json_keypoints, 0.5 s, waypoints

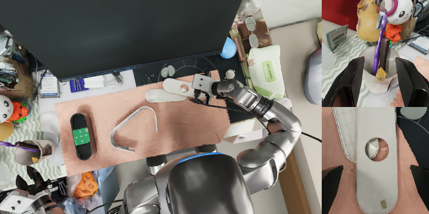R 259 -101 36, 25 56 -79, 90 -43 -1, 80. L 102 491 174, 80 52 -30, 55 -83 2, 36. Camera 165 55 750, 8 -2 -100, -22 -98 0
{"right": {"points": [228.5, -167.5, 131.4, 213.2, -79.6, 36.8, 304.0, -122.3, 35.6]}, "left": {"points": [6.2, 428.5, 210.0, 117.4, 467.7, 174.2, 86.6, 514.3, 173.2]}}

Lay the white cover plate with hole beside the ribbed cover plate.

{"right": {"points": [229.7, -166.7, 103.8, 214.3, -78.7, 9.1, 305.6, -121.7, 8.1]}, "left": {"points": [7.2, 427.5, 210.5, 118.2, 467.7, 174.7, 86.5, 514.7, 174.2]}}
